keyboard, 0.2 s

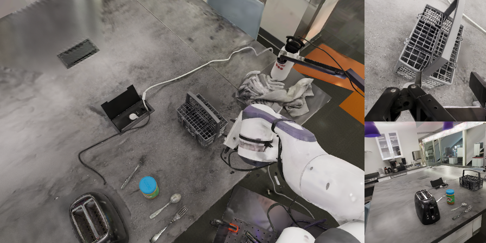R 179 967 475, -43 69 58, 49 -36 79, 66. Camera 1219, -1 89 46, 100 1 0

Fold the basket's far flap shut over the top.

> d1 f1 z22
